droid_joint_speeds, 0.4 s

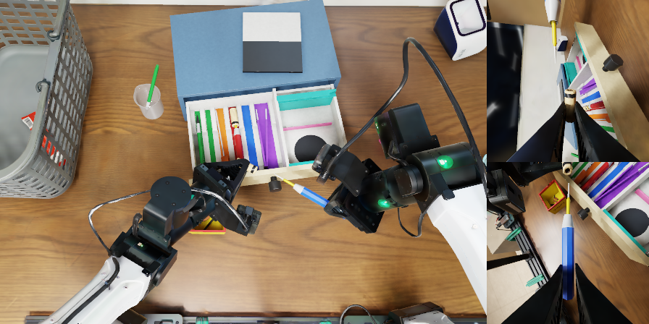R joints 14 75 64 -71 -29 -39, 206 -112 188, 1 49 -87, 84 -48 -26, 15. L joints -30 66 19 28 15 90, 282 43 170, 68 -67 -31, -28 16 -95, 13. Camera 33 39 898, 33 0 -94, 0 -100 0

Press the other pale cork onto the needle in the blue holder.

[0.00, 0.00, 0.00, 0.00, 0.00, 0.00, 1.00, 0.00, 0.00, -0.01, 0.01, 0.00, 0.00, 1.00]
